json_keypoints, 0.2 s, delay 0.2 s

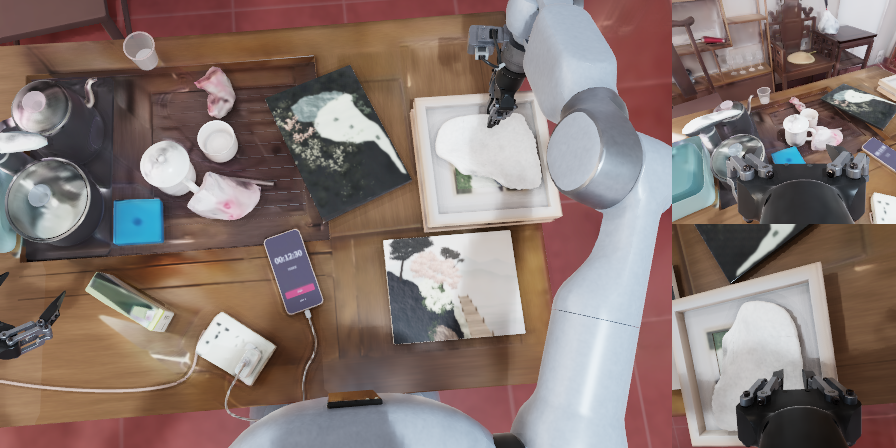R 587 -324 72, -18 2 -98, 97 -15 -18, 26. L 298 447 295, 75 -30 -58, -38 -93 -1, 90. Camera 166 15 1139, 22 -2 -98, -8 -100 0
{"right": {"points": [608.6, -326.7, 189.9, 564.8, -320.2, 76.0, 610.0, -327.3, 67.7]}, "left": {"points": [207.3, 483.3, 364.5, 277.0, 396.2, 294.1, 318.7, 497.8, 295.2]}}

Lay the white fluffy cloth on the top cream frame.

{"right": {"points": [611.2, -324.6, 188.6, 569.3, -318.0, 74.3, 611.2, -324.5, 66.7]}}
